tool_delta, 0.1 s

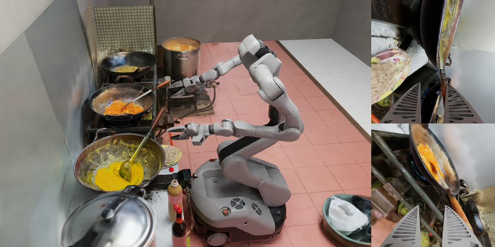R -101 1129 2049, -86 49 16, -34 -77 54, 57. L -84 1129 1541, -93 28 22, -32 -93 -17, 57. Camera 1382, 0 56 83, 100 0 0

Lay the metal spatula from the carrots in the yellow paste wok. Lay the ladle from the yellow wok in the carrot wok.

R504524511496495483501 L490518522500498493502
